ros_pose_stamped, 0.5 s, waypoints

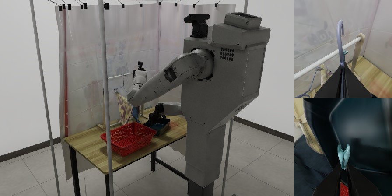R 621 -102 59, 51 -1 -86, -85 8 -51, 12. L 832 -134 435, 82 -48 -32, -55 -83 -14, 4. Base. Camera -845 1181 1005, 72 -61 -34, -64 -76 0
right_pose: {position: {x: 0.6214, y: -0.1024, z: 0.0592}, orientation: {x: -0.653, y: 0.708, z: -0.185, w: 0.193}}
right_gripper: {position: 0.0119}
left_pose: {position: {x: 0.8320, y: -0.1336, z: 0.4352}, orientation: {x: 0.765, y: -0.273, z: 0.573, w: 0.112}}
left_gripper: {position: 0.0044}
base: {forward: 0.0000, left: 0.0000, turn_left: 0.000}

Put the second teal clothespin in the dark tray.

right_pose: {position: {x: 0.6199, y: -0.1064, z: 0.0378}, orientation: {x: -0.654, y: 0.710, z: -0.182, w: 0.188}}
right_gripper: {position: 0.0418}
left_pose: {position: {x: 0.8329, y: -0.1325, z: 0.4382}, orientation: {x: 0.765, y: -0.272, z: 0.573, w: 0.109}}
left_gripper: {position: 0.0000}
base: {forward: 0.0000, left: 0.0000, turn_left: -0.001}
